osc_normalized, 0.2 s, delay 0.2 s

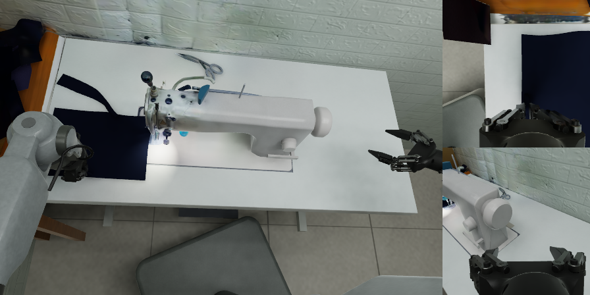R 291 -453 198, 75 31 -59, 36 -93 -4, 89. L 527 273 20, 4 -2 -100, 91 -40 5, 9. Camera 211 144 865, 28 -27 -92, -39 -91 15

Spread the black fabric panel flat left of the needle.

[0.000, 0.000, 0.000, 0.000, 0.000, 0.000, -1.00, -0.015, 0.014, -0.022, -0.026, -0.071, -0.010, 1.00]
